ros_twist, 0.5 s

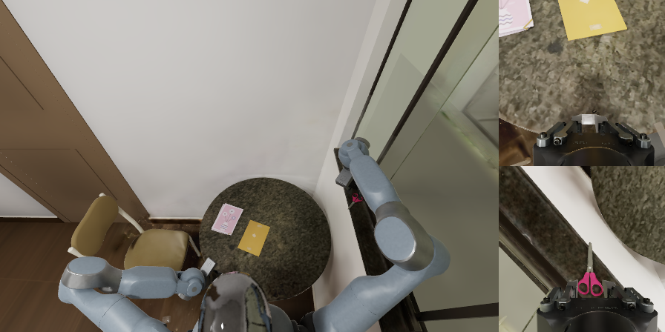R 485 -514 409, 4 -35 -94, 75 63 -20, 36. L 320 106 35, 32 -29 -90, -66 -75 1, 19. Camera -45 -32 1224, 68 -3 -74, -7 -100 -2

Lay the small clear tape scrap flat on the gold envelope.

right_twist: {linear: {x: 0.003, y: 0.021, z: 0.018}, angular: {x: 0.00, y: 0.00, z: 0.00}}
right_gripper: {position: 0.036}
left_twist: {linear: {x: 0.015, y: -0.015, z: 0.020}, angular: {x: 0.00, y: 0.00, z: 0.00}}
left_gripper: {position: 0.000}
